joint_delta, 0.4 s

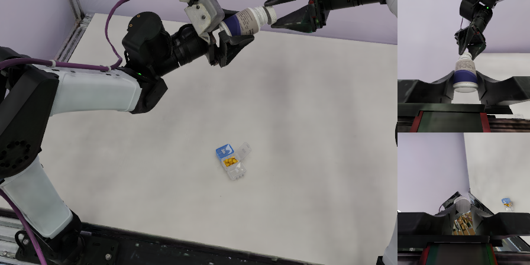R joints 13 125 131 -53 -55 53, 448 -44 301, 20 88 -43, -16 -40 -90, 38. L joints -26 97 53 60 29 11, 411 16 288, 54 -81 23, -75 -59 -31, 50. Camera -112 8 699, 54 10 -84, 17 -99 -1

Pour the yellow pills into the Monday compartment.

R500500500500500500462 L498517510500503498457
